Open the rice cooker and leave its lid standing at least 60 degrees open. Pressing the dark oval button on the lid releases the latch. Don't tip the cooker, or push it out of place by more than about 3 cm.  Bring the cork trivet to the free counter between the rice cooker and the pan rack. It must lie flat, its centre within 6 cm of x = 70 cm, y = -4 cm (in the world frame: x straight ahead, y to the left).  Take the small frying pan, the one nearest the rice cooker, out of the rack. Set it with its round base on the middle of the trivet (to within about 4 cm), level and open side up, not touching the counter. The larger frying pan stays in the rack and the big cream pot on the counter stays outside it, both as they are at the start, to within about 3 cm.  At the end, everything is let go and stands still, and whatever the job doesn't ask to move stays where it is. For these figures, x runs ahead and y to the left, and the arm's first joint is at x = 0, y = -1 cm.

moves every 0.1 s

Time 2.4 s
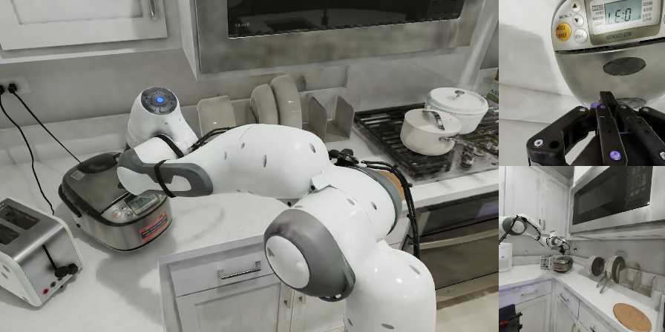C535 R420636449459578548423500436000e530580335

R492496508
R495497505
R497498504
R497499504
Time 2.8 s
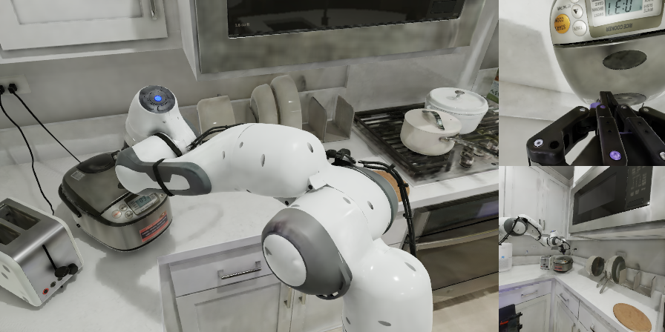C535 R418635451459577549423500436000e529581336

R498501503
R498501502
hold
hold
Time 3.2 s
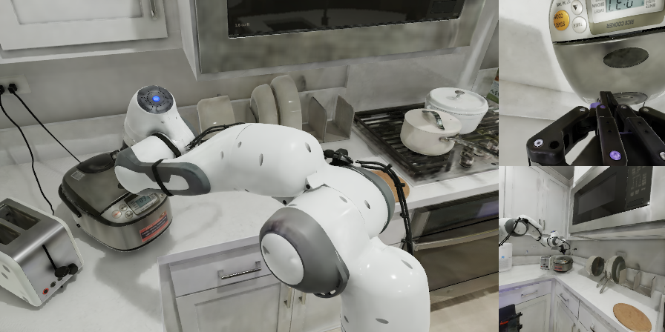C535 R418635452459577550423500436000e528582337

hold
R502500499
R502500499
R501500499
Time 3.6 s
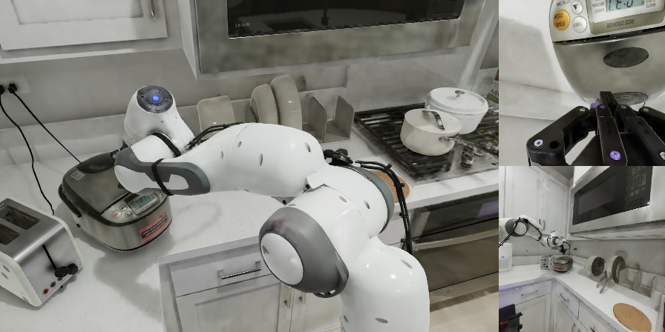C535 R418635452459577549423500436000e528582337

hold
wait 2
R500504495
R499507490
R498516481
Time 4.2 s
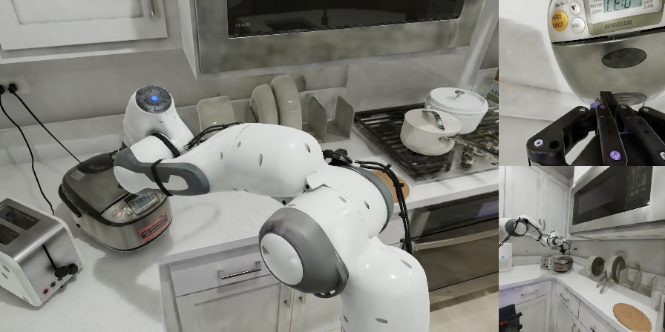C535 R417635451459577549423500436000e528582337

R498523474
R498526476
R500525481
R502522489
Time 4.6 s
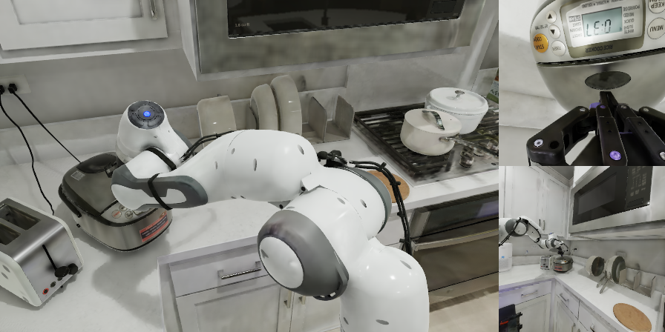C535 R414642446460578548423500436000e527581336

R503520495
R502519500
R500520502
R499522502
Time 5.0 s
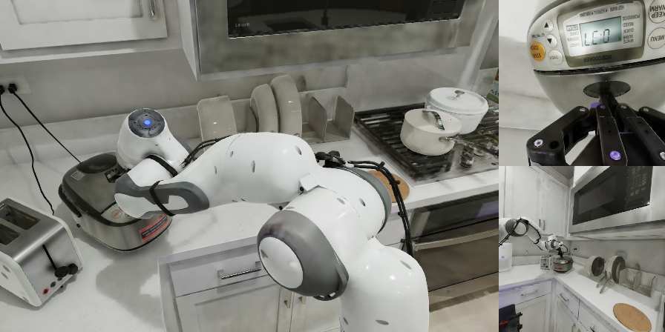C535 R414645445460577549423501436000e527581336

R499525502
R499525501
R500524501
R503522498
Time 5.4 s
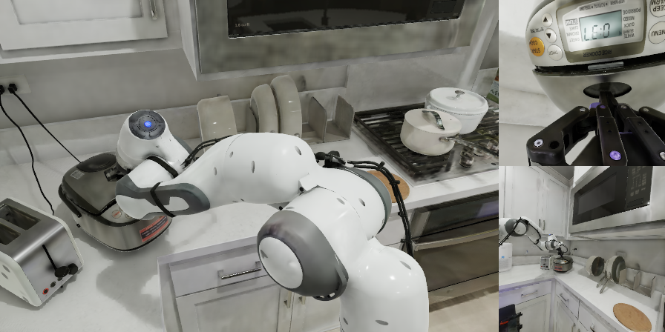C535 R414644445459576551423501436000e527581336

R505519497
R510508493
R515498488497499499500
R527496481496499498500
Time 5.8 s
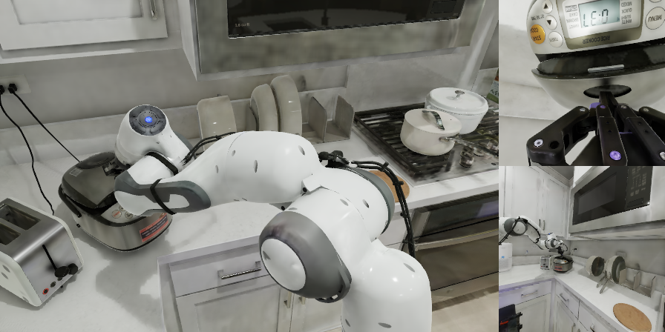C535 R414639446457574552423500437000e528580334

R538495474496499497500
R549496467497499497500
R557497461498499497500
R553502463498499497500
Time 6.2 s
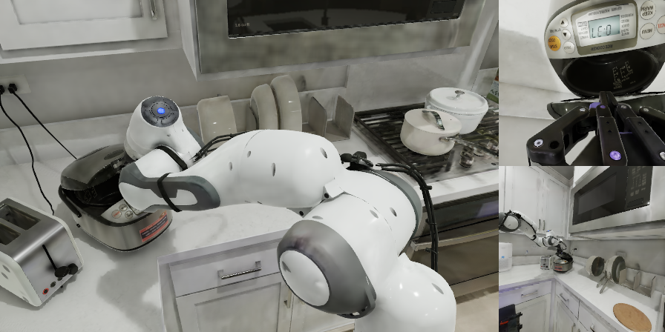C535 R421634441458575551422499437000e533577328

R545503468498499498500
R531503477
R521503484
R514504490
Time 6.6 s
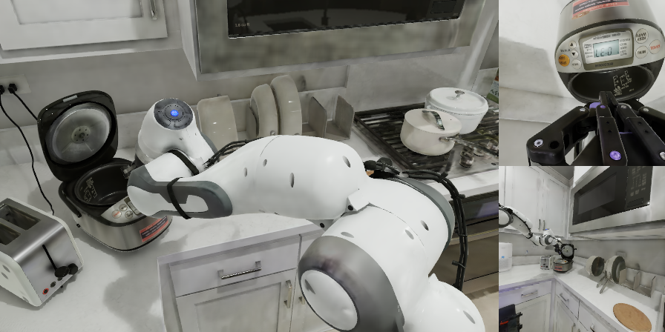C535 R430634435459577550422500437000e538574319

R511504493
R510503495
R509502496
R508501496
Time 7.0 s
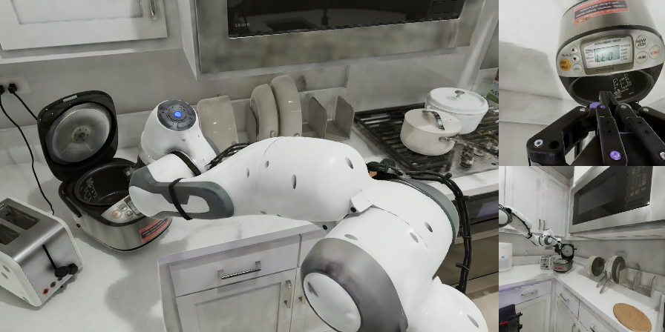C535 R432635434459577549423499437000e539574318

R505500497
R502499498
hold
R498499501
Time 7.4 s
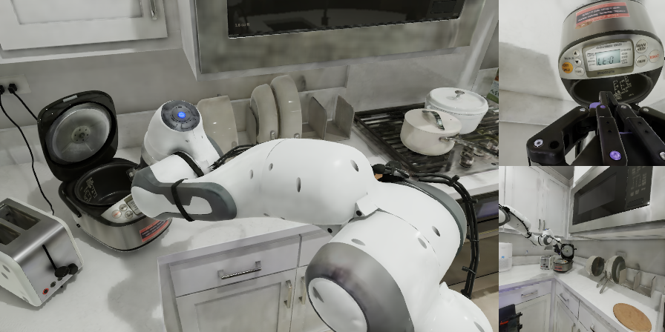C535 R433635433459577549423500436000e540574317

R497500502
R498500502
R498500502
R498500502
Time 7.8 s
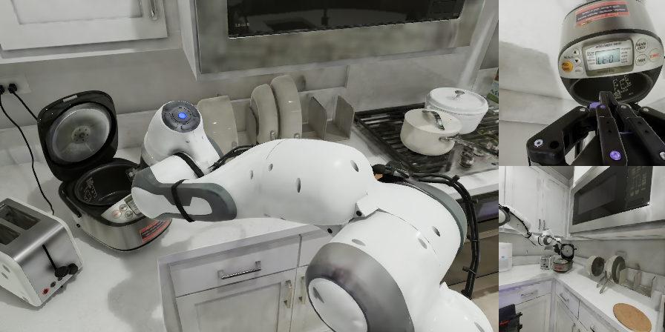C535 R433635433459577549423500436000e540574317

R498501501
R498501501
R498501501
R510503505499502499500
R521504508497504498500
R549508515494508496500
R572511520491512494500
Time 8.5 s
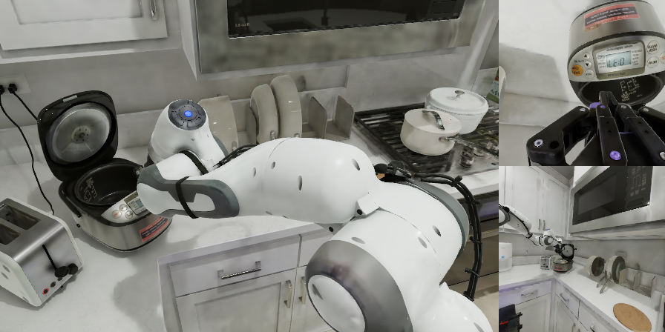C535 R437636435461578549421499439000e540574317

R591512522489515493500
R599511521488516492500
R600511518488515493500
R599512516488515493500
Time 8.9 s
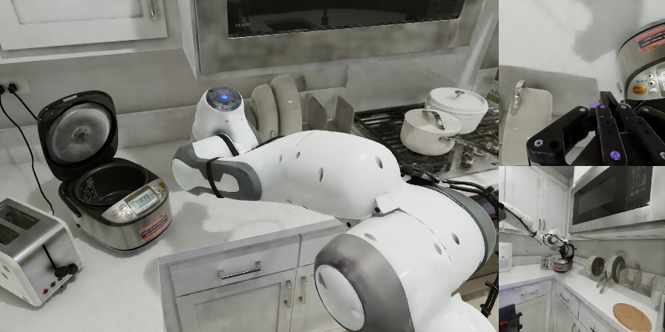C535 R468641447475586545411499454000e544573316

R597513516489514494540
R596514516491514495540
R595514517493513497540
R595515517494512498540
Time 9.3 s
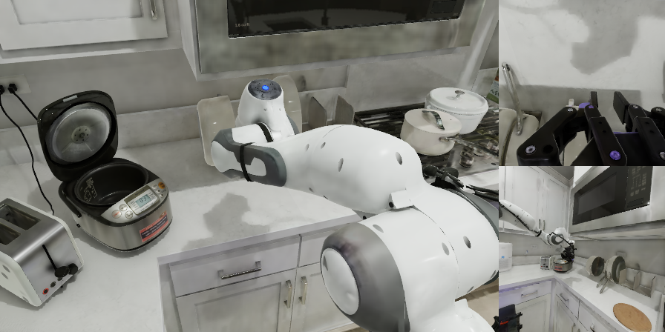C535 R498645455486590542405500468028e547573316

R594515517495511498540
R593516517496511499540
R591516519497510499540
R590517521498510500535
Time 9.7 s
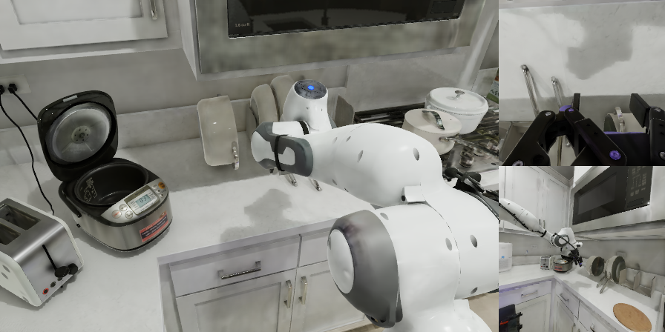C535 R527650461492591541402500480066e550573318

R590518525499510500526
R590517528500510500516
R590516532500510500507
R589515534500510500500
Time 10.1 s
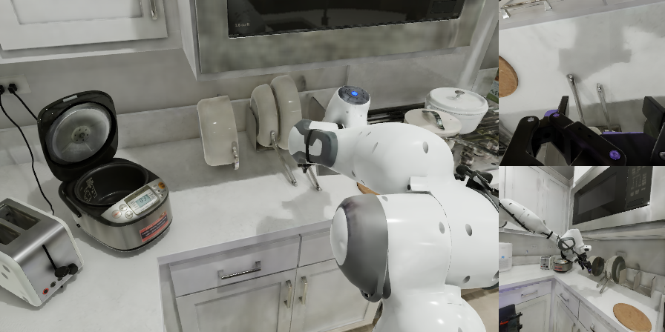C535 R553655466495591541401500489087e552574322

R590514537500510499500
R590515538500510499500
R591515539500510499500
R591515540500510499500
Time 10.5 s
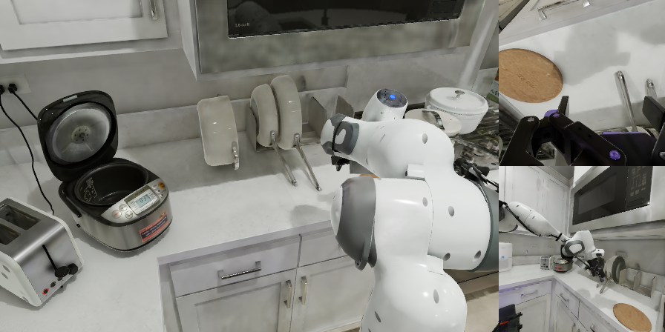C535 R584661475500591542400499502087e556578335

R591515540500509499500
R590515540500509499500
R573512535499507499500
R556510530498505499500
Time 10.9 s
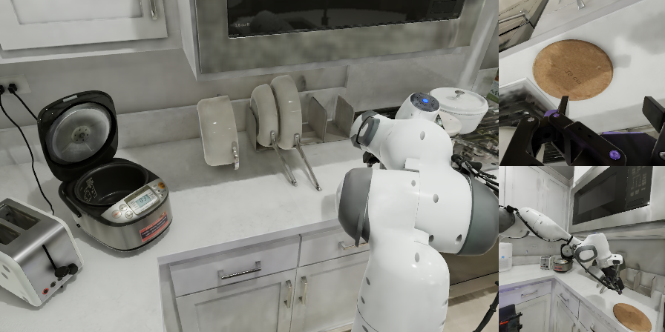C535 R609665482505590543401499512087e560584346

R529505522498502499500
R511500516
R500497511
R497496506
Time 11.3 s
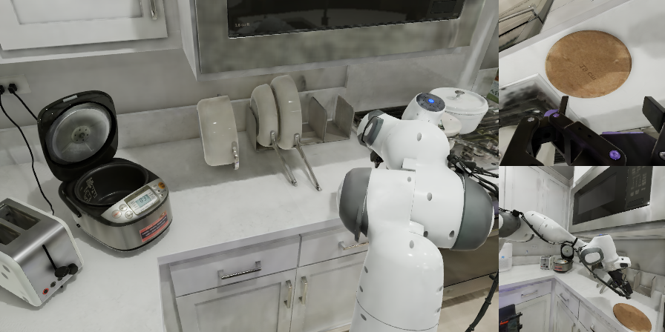C535 R617667487507590543401500515087e563588352

R497496504
R497497503
R498498503
R499500502
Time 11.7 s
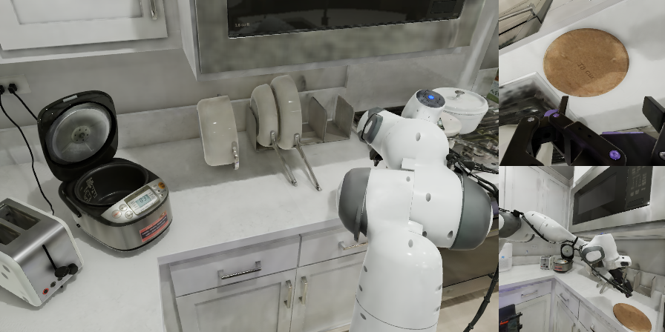C535 R616666487506590542401500514087e563588353

hold
hold
hold
hold
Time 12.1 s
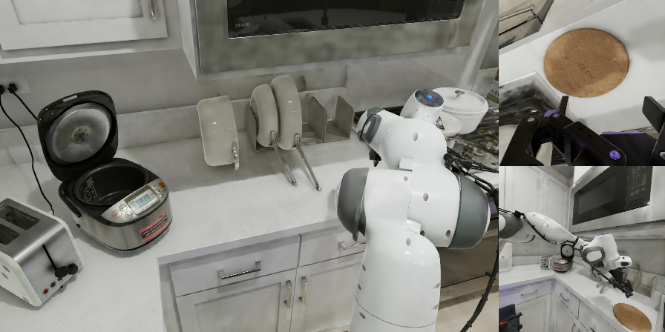C535 R616666488506591542401500513087e562589354

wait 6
R501502506501500500500
R502505513503500500500
R506514531506499500500
R510523547510498499500
R515531562513498497500
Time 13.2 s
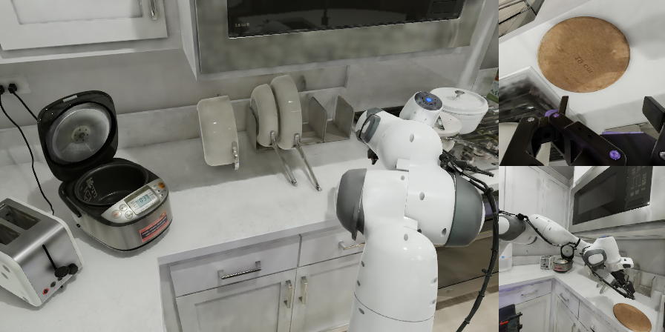C535 R616669494505589546401498513087e563593358

R519536570514497497500
R521537574515497496500
R522535576515497497500
R522533573515498497500
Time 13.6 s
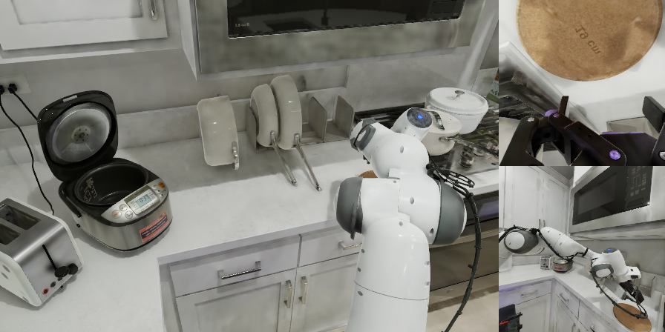C535 R619680512505582556401499511087e567607370

R522531569515498497500
R519529553512498497500
R516528538509499498500
R513526524507499499500
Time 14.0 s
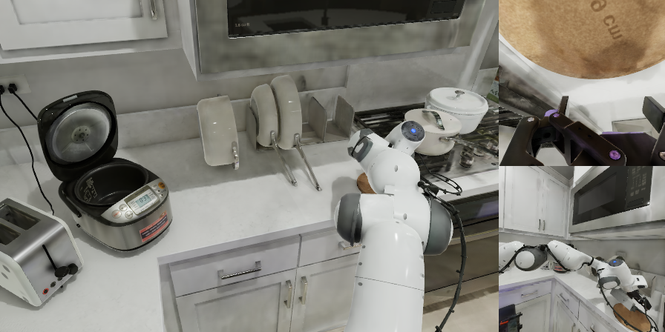C535 R622690525506578563400499509087e572623378

R510523516506499499500
R509520511505499499500
R508518508504500499500
R507516506504500499500
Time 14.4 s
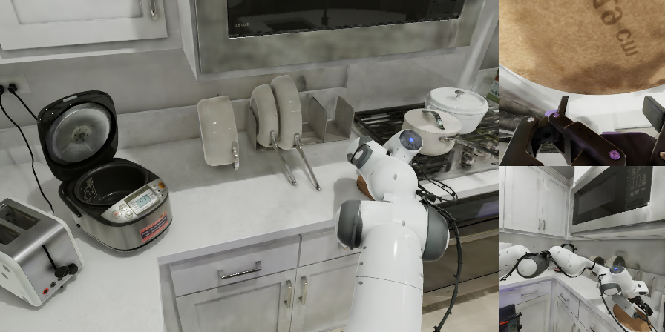C535 R623697527505577564400499509087e573629380

R506515505504500499500
R506512504503500499500
R505512503
R505510502
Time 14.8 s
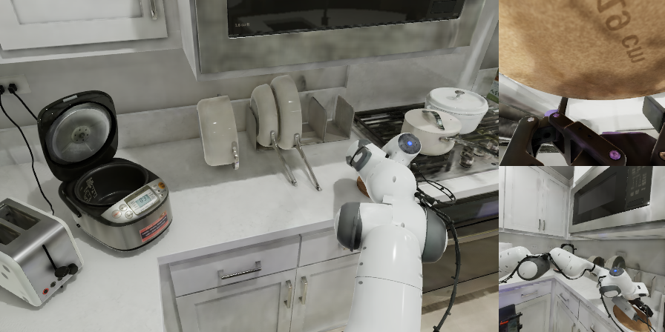C535 R623698528506576565400500509087e573631381

R505510501
R505509500
R505508500
R504508500
R504508500
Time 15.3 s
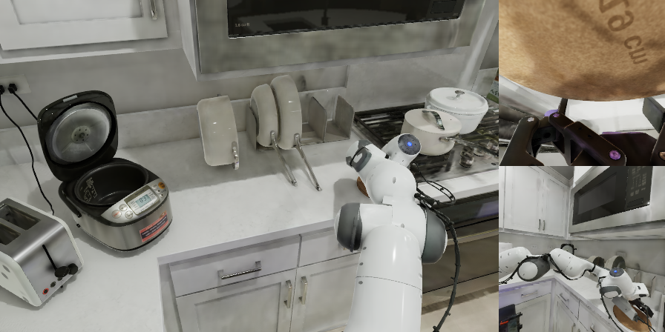C535 R623699529506575565400500509087e574632381

R504508499
R503507499
R502506498
R502506498
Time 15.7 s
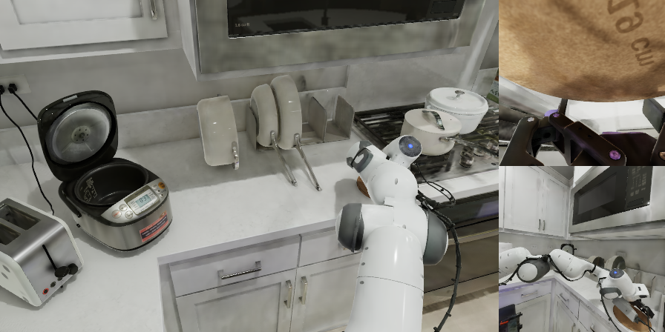C535 R624699529506574566400500509087e574632381

R501506498
R501506498
R501506498
R501506498
R501506498
R501506498
R501506498
R501506498
R501503497
R501500497
R501500495
R500500492
R500500489
R500500486
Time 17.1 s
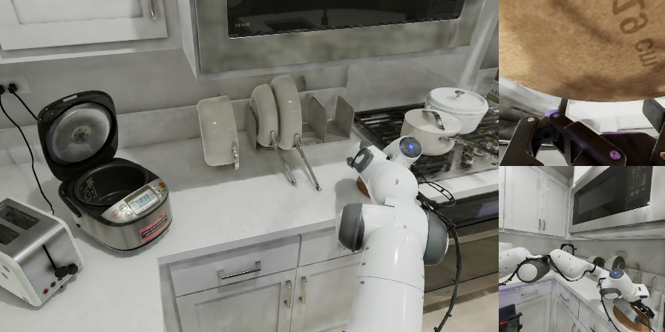C535 R624699529506574567400500509087e574632381

R500501481495500501500
R500501476491500501500
R500502471488500501500
R500502468486500502500
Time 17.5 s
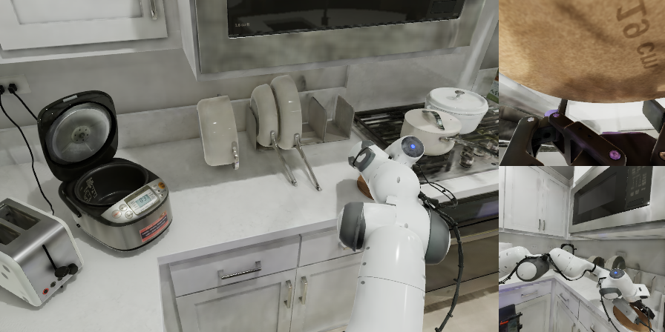C535 R625699528506575566400500509087e575631380

R500502465485500501500
R500502464485501501500
R500502465486502501500
R500502465487502501500
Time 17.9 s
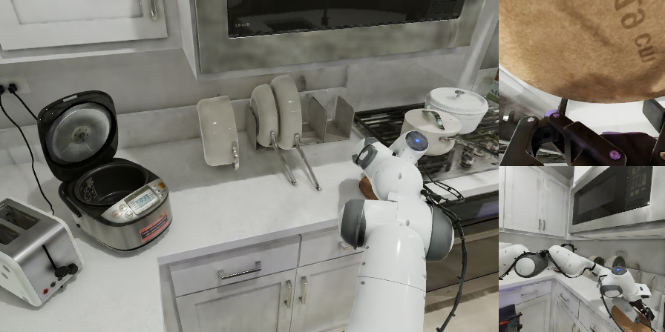C535 R626699523504580560400499507087e575628379

R500502467488502500500
R500502468489502500500
R500502471490502500500
R499501473491502501500
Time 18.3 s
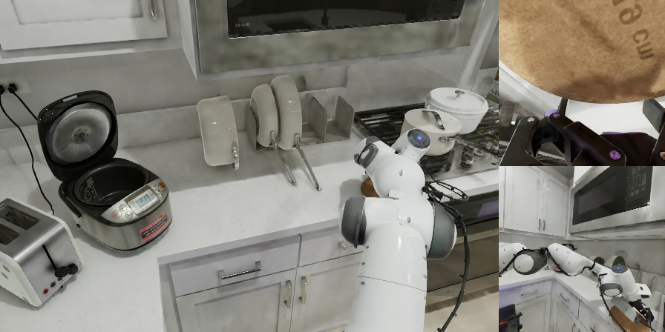C535 R626700519504583556400500507087e574625378

R499494474492502500500
R498488474492502500500
R499472469493503502461
R499457464494503503461
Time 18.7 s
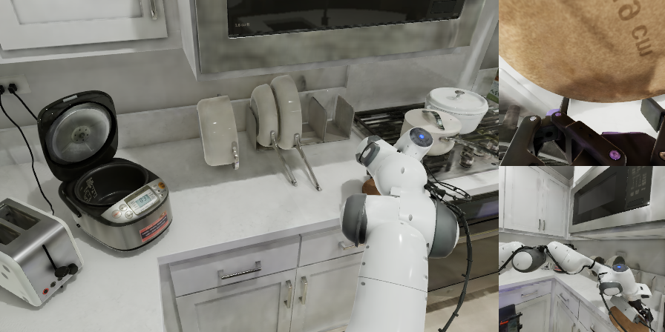C535 R626699517503584554400499507084e574622377

R506451446497507514465
R512451429499510524475
R516456414501513534485
R516461406502513538495
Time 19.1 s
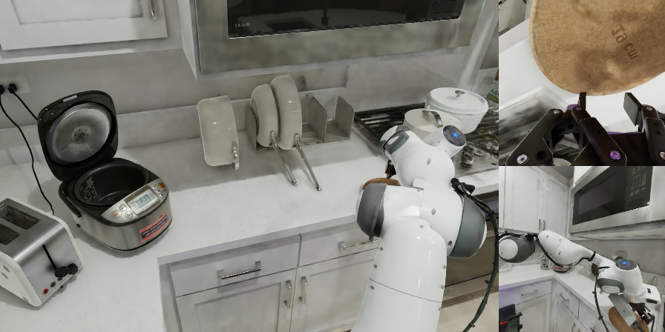C535 R634690501489583554405476518048e579610368

R510469411503513541500
R503476420504513542500
R498487434505514544500
R496496445506515545500
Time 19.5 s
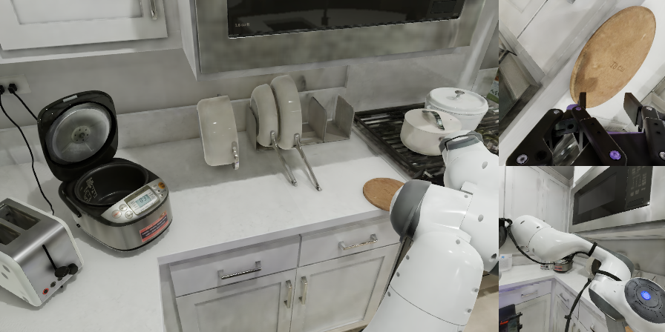C535 R640687479463569562429436529048e589602355

R496501454505515544500
R497503459505515543500
R497500470504512535500
R497497479502510528500
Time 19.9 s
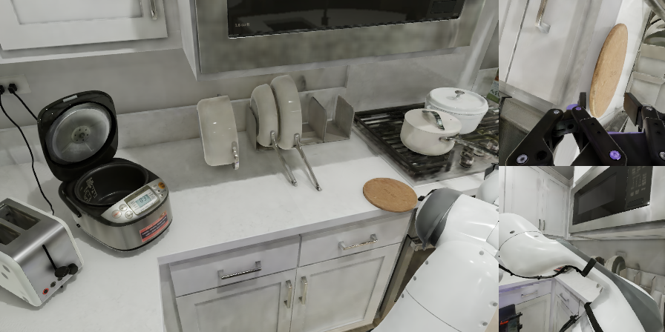C535 R642691468449549571461413531048e597603349

R495492489500506517500
R492487496499503510500
R491484499498501506500
R492484499498501504500
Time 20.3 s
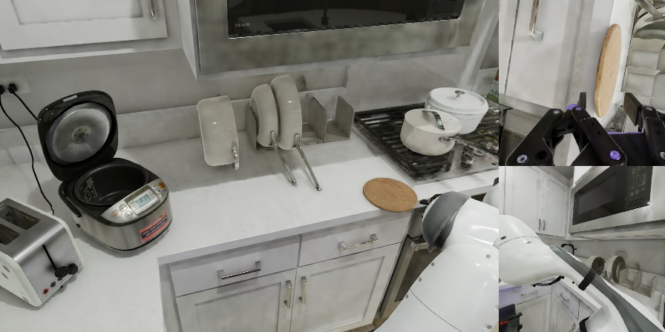C535 R642693466447541574474409531048e599604348

R494485498498500503500
R495485496498500503500
R496486496
R497490496
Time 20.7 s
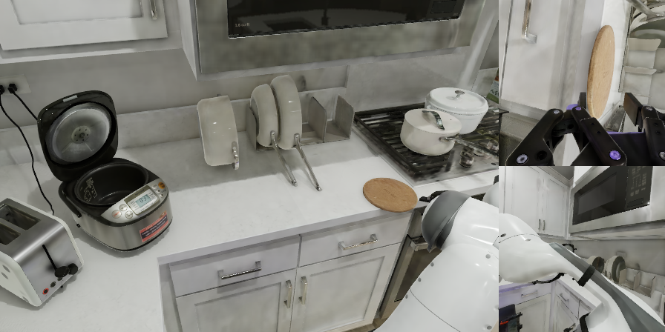C535 R641689467446540574477408532048e599604348

R498495495
R498500495
R498504496
R499504497
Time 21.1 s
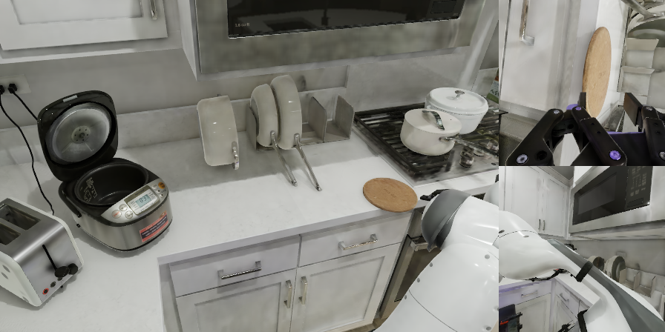C535 R641688466446540574477408533048e598602347

R499504499
R499502500
hold
hold
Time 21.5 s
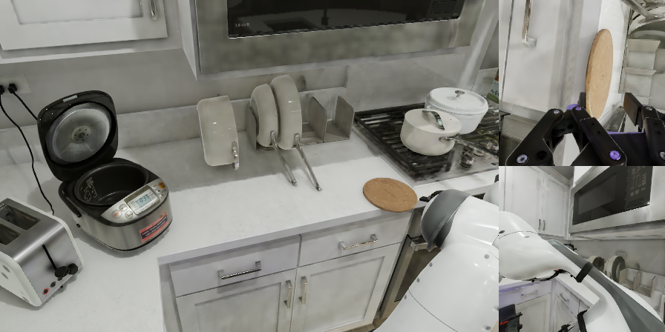C535 R640689465446540574477409533048e598602347

hold
hold
R502500501
R502500501
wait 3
R500502502503500501492
R499504502505500503492
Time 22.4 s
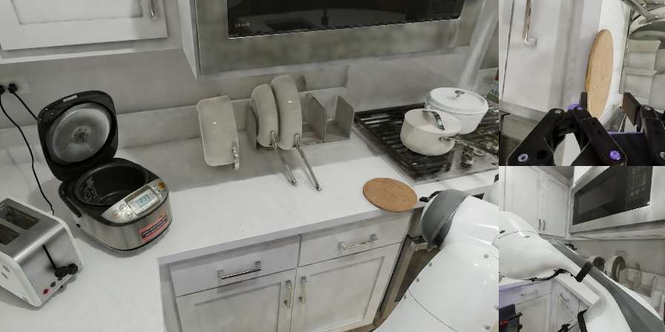C535 R640689465446541573477409533043e598603347

R495509504512501508494
R492515506518501513500
R490520509523502516500
R489522510524502517500
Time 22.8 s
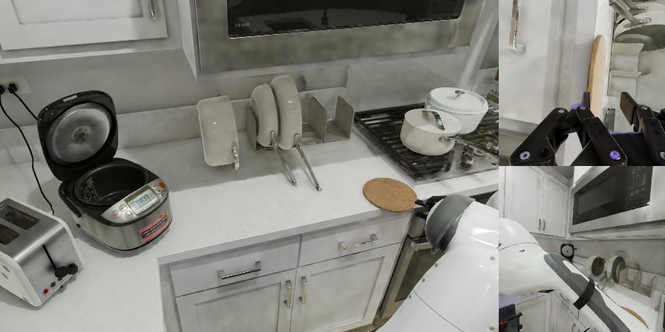C535 R636692466442525577486403520040e602607348

R490517515520502513500
R491510520516502510500
R493501525511503506500
R494495528508503503500
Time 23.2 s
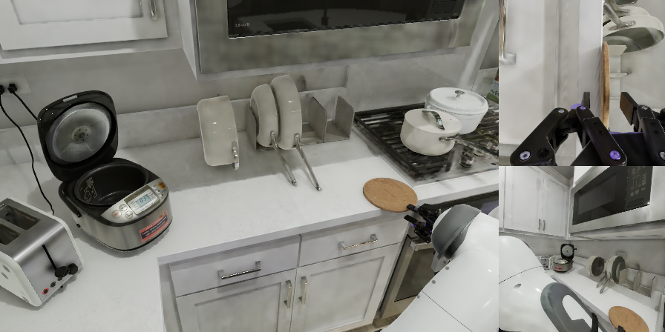C535 R631697469440509579496400508040e607614349

R497494523505502502500
R500496519504503501500
R503499515503503501461
R506501512502504501461
